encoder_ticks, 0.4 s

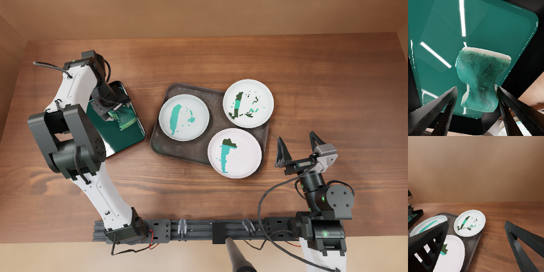R joints -1 2 1 0 -11 5, 242 -218 195, 98 18 -2, 17 -98 -9, 95. L joints 13 127 100 -65 -1 -30, 407 347 42, -4 0 -100, 68 -73 -3, 68. Camera 61 32 794, 31 1 -95, -2 -100 -1
2039,2071,2060,2048,1921,2107,95,2197,3498,3184,1311,2039,1709,68

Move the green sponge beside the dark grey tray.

2039,2071,2060,2048,1921,2107,95,2201,3509,3142,1377,2037,1730,67
